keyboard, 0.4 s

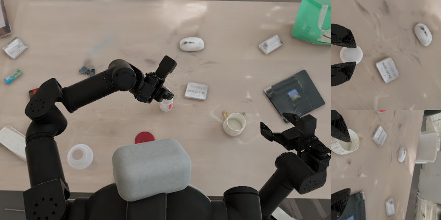R 412 1074 364, -30 58 75, 93 0 38, 92. L 7 1105 486, 29 89 35, 78 -1 -63, 28. Camera 1274, 0 94 34, 100 0 0

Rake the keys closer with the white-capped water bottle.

L> a1 f1 w1 z27
